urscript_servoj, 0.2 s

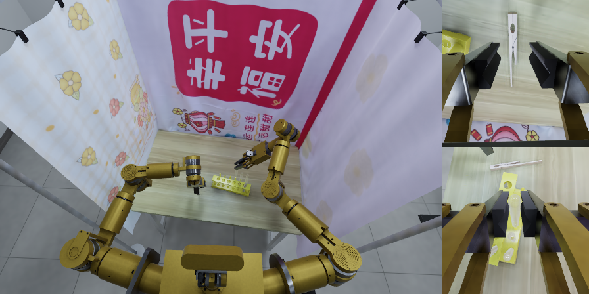R joints -14 113 148 -63 151 -113 88, 521 -105 232, 1 59 -81, 100 -3 -1, 13. L joints -4 89 0 -70 106 -93 -91, 452 116 104, 33 5 -94, -14 99 0, 33. Camera -109 -7 1358, 55 0 -83, 3 -100 2
servoj([-0.2369, 1.9721, 2.5789, -1.0913, 2.6336, -1.9694, 1.5292]) # right
rq_move(220) # right
servoj([-0.0640, 1.5458, 0.0079, -1.2219, 1.8535, -1.6251, -1.5899]) # left
rq_move(161) # left

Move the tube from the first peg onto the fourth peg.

servoj([-0.2517, 1.9842, 2.5790, -1.1176, 2.6308, -1.9649, 1.5182]) # right
rq_move(255) # right
rq_move(156) # left
